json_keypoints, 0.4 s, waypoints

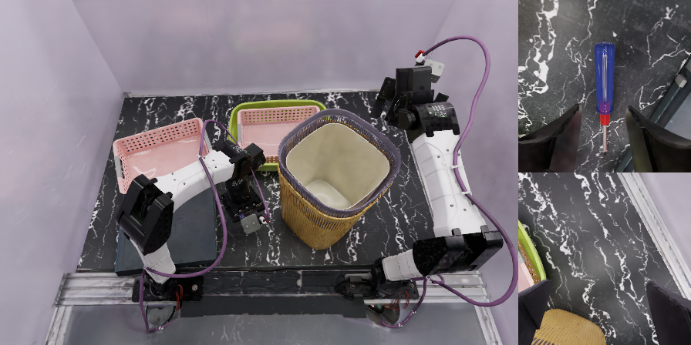R 363 -332 315, 72 -37 -59, -45 -89 0, 92. L 208 89 84, -29 -15 -94, -43 90 -1, 44. Camera -181 25 951, 51 1 -86, -1 -100 -2
{"right": {"points": [277.2, -287.7, 386.3, 388.6, -282.0, 315.1, 338.1, -381.7, 315.6]}, "left": {"points": [242.8, 107.3, 196.9, 194.0, 118.1, 83.2, 221.7, 60.5, 83.9]}}

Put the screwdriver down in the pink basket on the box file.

{"right": {"points": [277.2, -287.8, 386.4, 388.7, -282.1, 315.3, 338.1, -381.7, 315.8]}, "left": {"points": [240.9, 108.7, 197.3, 190.2, 119.8, 84.3, 218.2, 61.7, 84.5]}}
